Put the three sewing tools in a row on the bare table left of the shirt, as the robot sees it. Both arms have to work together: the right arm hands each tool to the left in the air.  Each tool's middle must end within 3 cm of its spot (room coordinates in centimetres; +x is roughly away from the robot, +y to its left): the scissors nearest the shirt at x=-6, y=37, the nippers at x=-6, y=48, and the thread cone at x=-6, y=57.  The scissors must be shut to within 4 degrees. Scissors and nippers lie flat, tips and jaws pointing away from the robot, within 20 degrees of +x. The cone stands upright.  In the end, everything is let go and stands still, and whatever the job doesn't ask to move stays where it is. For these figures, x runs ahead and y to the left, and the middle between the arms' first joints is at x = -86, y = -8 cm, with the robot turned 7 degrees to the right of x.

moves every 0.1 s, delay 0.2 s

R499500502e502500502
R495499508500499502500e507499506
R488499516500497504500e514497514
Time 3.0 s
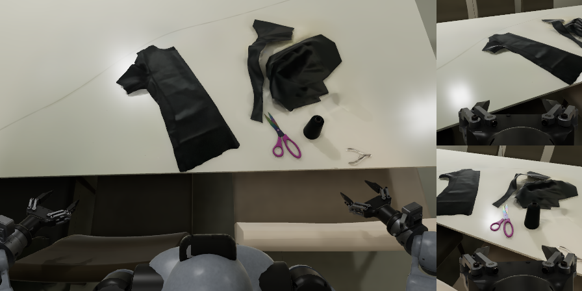C565 R601761336467557575591498542090e604732196 L378760328529557577594497466090e389730187

R484500523500496505500e520496521
R479501529500496507500e525494527
R473502534499495508500e528491535
R469504537497495508500e531489542
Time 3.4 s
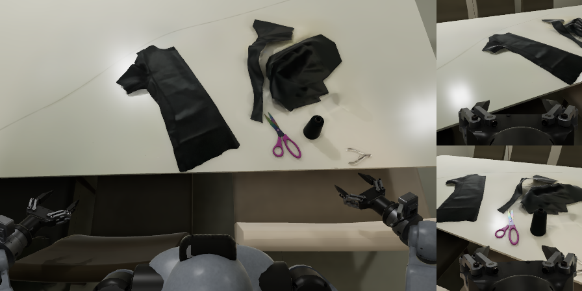C565 R594760345459554573588505547090e611730204 L378760328529557577594497466090e389730187

R465507539496495508500e531486549
R462512539494495507500e530483555
R460516539491495506500e527480562
R459521537489496505500e523476567
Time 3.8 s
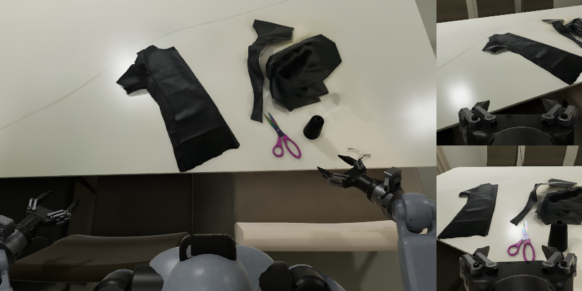C565 R580762361447552567583518552090e623724222 L378760328529557577594497466090e389730187

R461527534488497502500e517473569
R463533530487498499500e510470571
R467536527486499497500e503468572
R472542522485500494500e496467571
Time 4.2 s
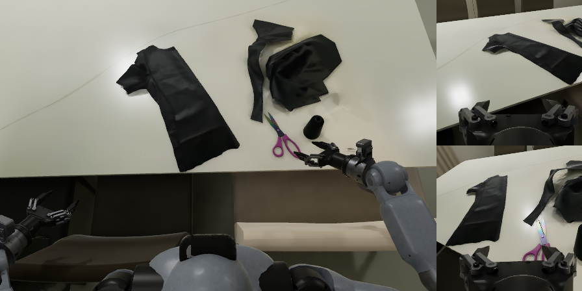C565 R563771376442559555580530552090e631714250 L378760328529557577594497466090e389730187

R479543519485502491500e489465570
R489542517486503488500e482462566
R496540515488503486500e476464561
R503537513489503485500e472466555
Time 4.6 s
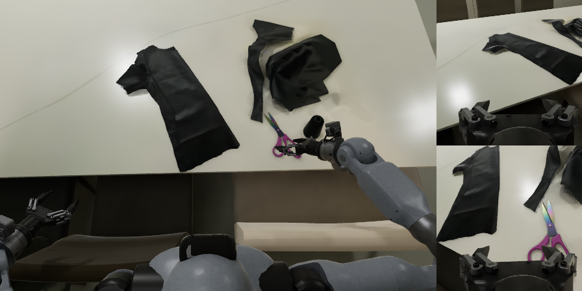C565 R553789385450576542584533543090e628700278 L378760328529557577594497466090e389730187

R509532511491504484500e468468549
R515526511492504483500e467470543
R518520510494504484500e467473537
R520514511496504485500e468477530
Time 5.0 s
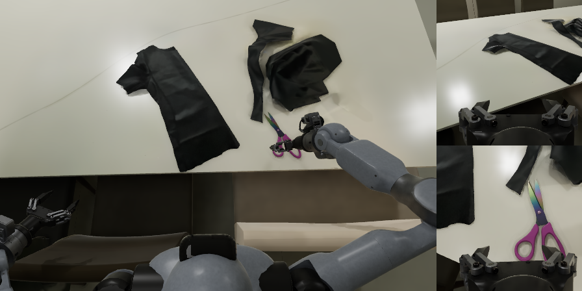C565 R555802389470590531592519534090e617687299 L378760328529557577594497466090e389730187

R519510509497504487500e472481524
R516505509498503489500e476485518
R513503507499502492500e482489512
R509501505500501495500e490493507
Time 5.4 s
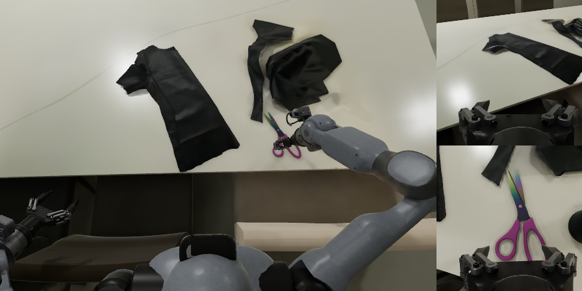C565 R561807392488596527596504528090e606679310 L378760328529557577594497466090e389730187

R506500502e496497502
R503499502
hold
hold
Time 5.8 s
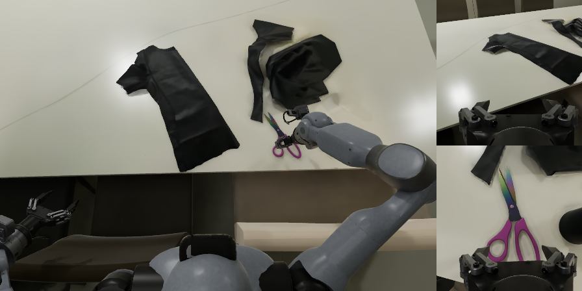C565 R564807393492596527596500528090e603677313 L378760328529557577594497466090e389730187

hold
R499502506500500500491
R497505511500500500491
R496504507500500500493e483493511
R496504508500500500484e479490512
R499505511500500499485
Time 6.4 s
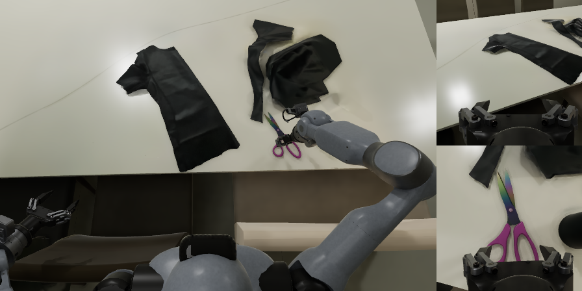C565 R562808396492596527596500527082e600677316 L378760328529557577594497466090e389730187

R498507513500501500490
R497506509
R496506509500500500488e481497512
R495508510500500500489e477497514
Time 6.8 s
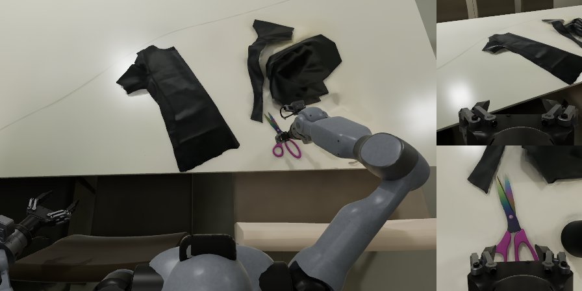C565 R562810400493596527596500527068e593676320 L378760328529557577594497466090e389730187

R499510510500500499492
R501508506
R500509502
R499510501e488501507
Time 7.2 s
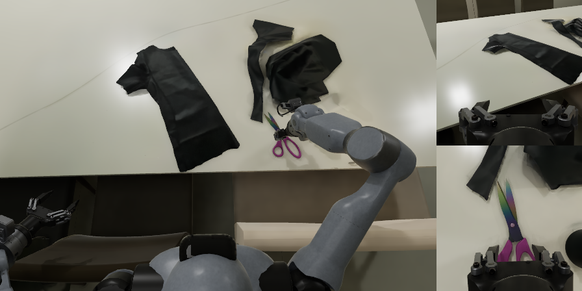C565 R561814403493596527596500527058e588676325 L378760328529557577594497466090e389730187

R498508500e486498507
R501503499
R502501500
R501501500500500500460
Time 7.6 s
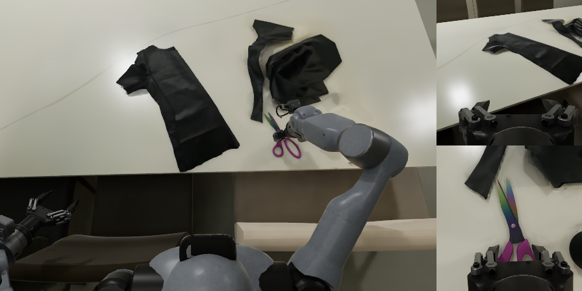C565 R560816404493596527596500527058e585676327 L378760328529557577594497466090e389730187

R501501499500500500460
R501502498500500500460
R501502498500500500469
R501502498499500500469
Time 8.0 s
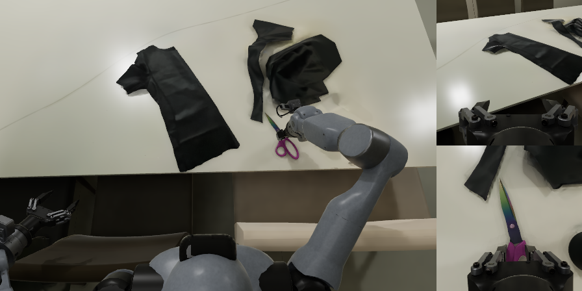C565 R560816404492596527596500527032e585676327 L378760328529557577594497466090e389730187

R501501498499500500469
R501495498
R501489498
R500486501
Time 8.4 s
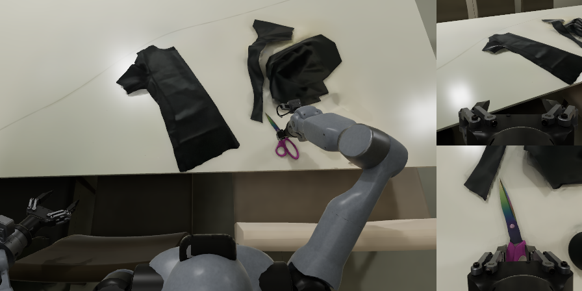C565 R560816403493596526596500527032e585675326 L378760328529557577594497466090e389730187

R498484504e491486497
R498483502e489484497
R498481503
R499482503
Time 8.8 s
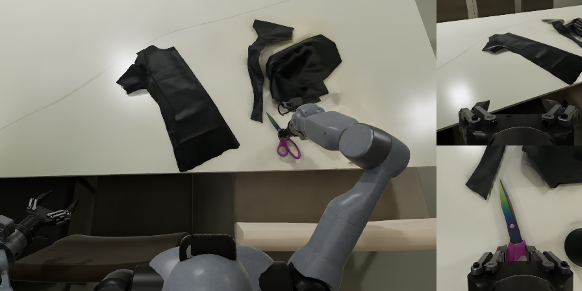C565 R561811403493596526596500527032e584672325 L378760328529557577594497466090e389730187

R497486502
R497492502e492492499
R498496502e492494500
R499497502
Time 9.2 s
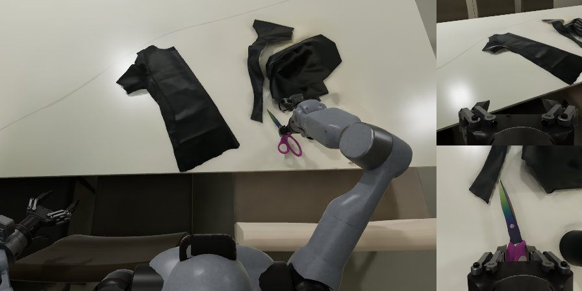C565 R561807403493596526596500527032e582669324 L378760328529557577594497466090e389730187

R498496503
R497496503
R497496503
R497497502
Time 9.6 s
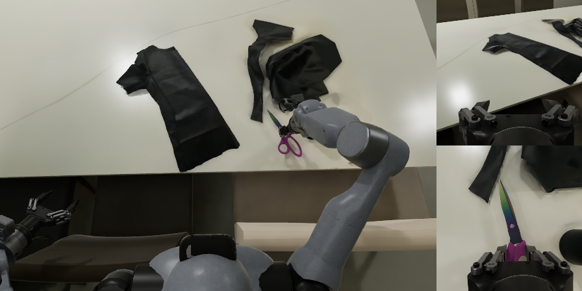C565 R561807403493596526596500527032e581668324 L378760328529557577594497466090e389730187

R498498502
R499499501
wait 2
R496499504501499500490e499500501
R486498511504499500490e498503502
R472497522508499500490e497506505
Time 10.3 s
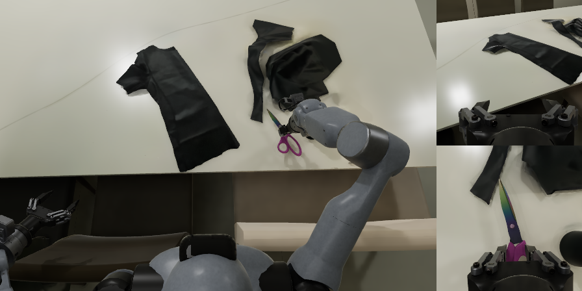C565 R560806404492596527596500527032e580668324 L378760328529557577594497466090e389730187

R458495529511499502490e496510508
R444491534514499504490e494513510
R436485537516501505490e494516511
R428479536516504506490e493519513
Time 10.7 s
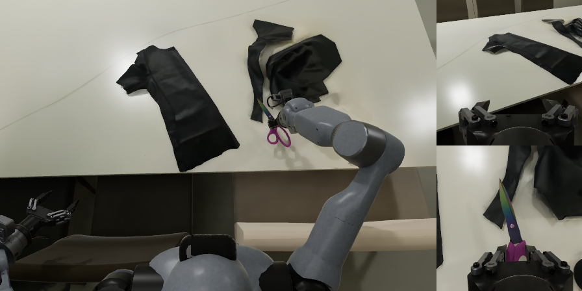C565 R545802417491590543596497527032e579671327 L378760328529557577594497466090e389730187

R425472534516507508490e492521514
R425465530516510511490e491522513
R432461524514513513490e491524513
R440461514511516514490e492525512
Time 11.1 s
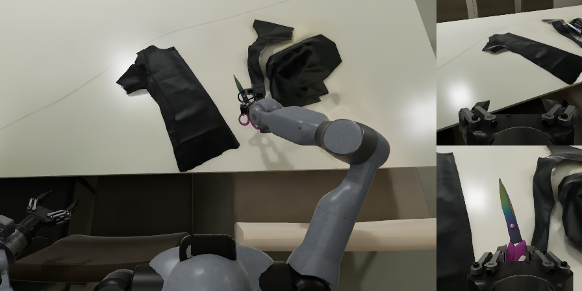C565 R517790434489575565599501516032e576679332 L378760328529557577594497466090e389730187

R450462506507519516490e491526512
R459466497503521517490e491526510
R469472490500522517490e491526509
R475480483496521516490e492526508
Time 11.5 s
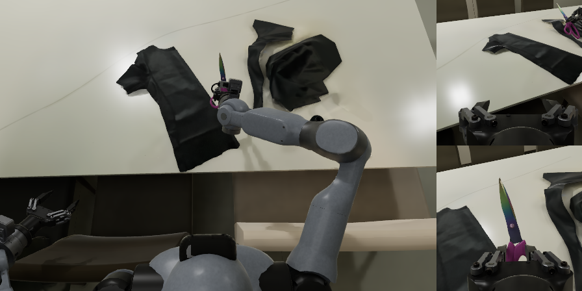C565 R497773438495564577597521489032e572689337 L378760328529557577594497466090e389730187

R481487477493520515490e493525507
R484492475491518515490e493522505
R488496474490515513490e495518504
R491498477491513510490e495515503
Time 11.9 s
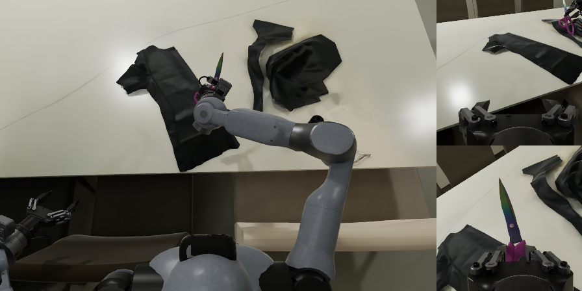C565 R489767430503569572582539459032e569698340 L378760328529557577594497466090e389730187

R492500482493509508490e496512502
R494501489495505505490e498508501
R499501495498502502490e500504500
hold
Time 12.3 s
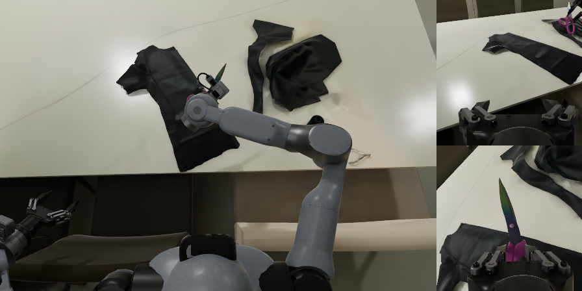C565 R486766423504576564571543444032e568703341 L378760328529557577594497466090e389730187

R501502499
R501502500
R501502500
hold
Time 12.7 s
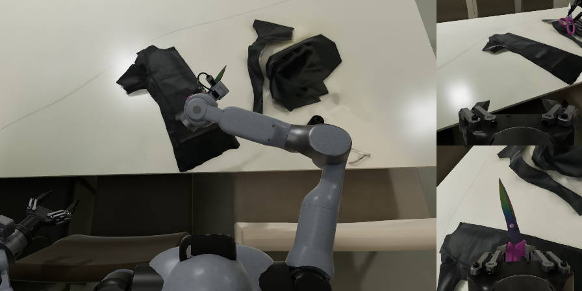C565 R486766422504577564570544444032e568703341 L378760328529557577594497466090e389730187

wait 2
L501500503e498500502
L502499511501502501500e491498506
L506498524503504503500e482496513
L510497535504505504500e474494520
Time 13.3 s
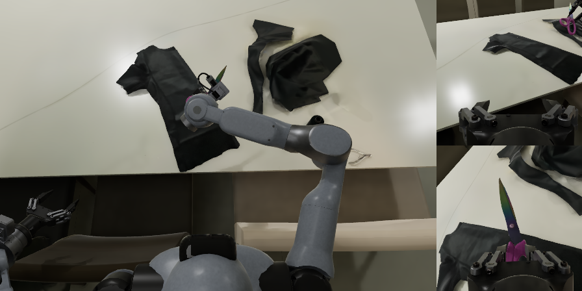C565 R486766422504577564570544444032e568703341 L379760330529557577594498465090e386730189

L516496544505506505500e468492527
L522494553506507505500e463489535
L529494559507508505500e460487544
L537494563508508505500e459484551
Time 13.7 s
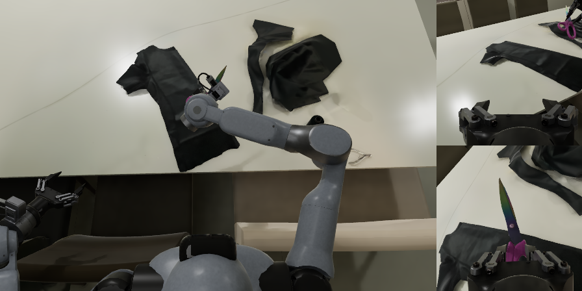C565 R486766422504577564570544444032e568703341 L384758348531553579591508459090e375726200

L545495564508508504500e461482559
L553496563507509504500e464479566
L559497560507508504500e469477572
L564499556507507503500e477475576
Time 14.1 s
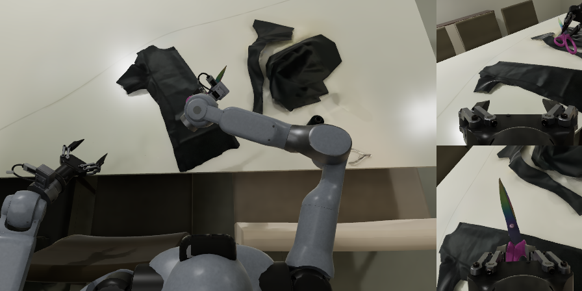C565 R486766422504577564570544444032e568703341 L402755374537545581585519451090e361719224

L567502550506506502500e485474579
L568506543506505503500e493473580
L568510536505504503500e501474580
L565512528503504502500e509473577
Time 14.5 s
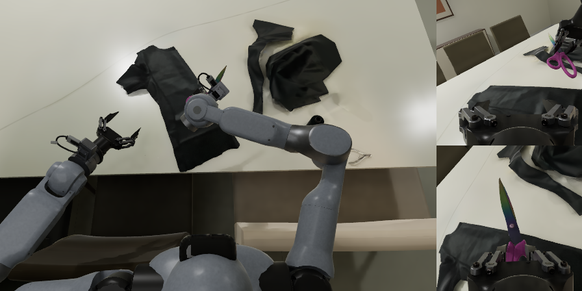C565 R486766422504577564570544444032e568703341 L430754396541537583580529448090e355708255

L560513523503503503500e517474573
L554515518503501503500e523476568
L549516512503500503500e527479562
L542516508503500504500e529481554
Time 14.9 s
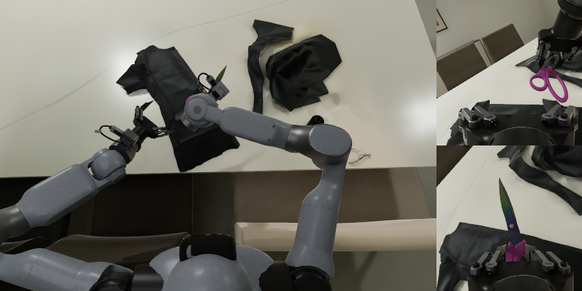C565 R486766422504577564570544444032e568703341 L455758405542533584578534447090e361699285

L535516504502500504500e529484546
L527515503501500503500e527486537
L520511502501500503500e523489528
L513507501502499502500e518492520
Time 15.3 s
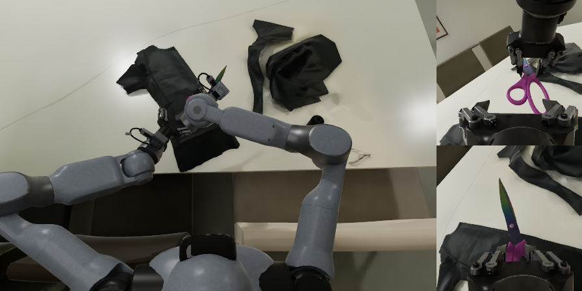C565 R486766422504577564570544444032e568703341 L470763407541531586577539449090e372692304

L508504500e511496512
L503503500e504498504
hold
hold
